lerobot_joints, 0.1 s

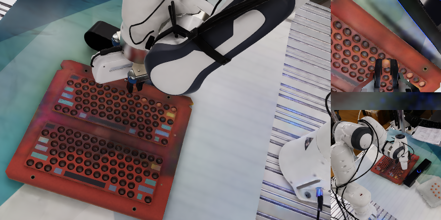R joints 6 14 -6 -141 2 154 92, 482 -4 60, 0 0 -100, -75 -66 0, 14. Camera 385 415 733, 1 -50 -87, -93 -31 18
{"j1.pos": 6.0, "j2.pos": 14.1, "j3.pos": -6.1, "j4.pos": -140.8, "j5.pos": 2.1, "j6.pos": 154.5, "j7.pos": 91.6, "grip.pos": 17}

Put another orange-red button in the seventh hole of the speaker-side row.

{"j1.pos": 6.0, "j2.pos": 16.4, "j3.pos": -5.6, "j4.pos": -140.2, "j5.pos": 3.4, "j6.pos": 156.1, "j7.pos": 92.2, "grip.pos": 12}
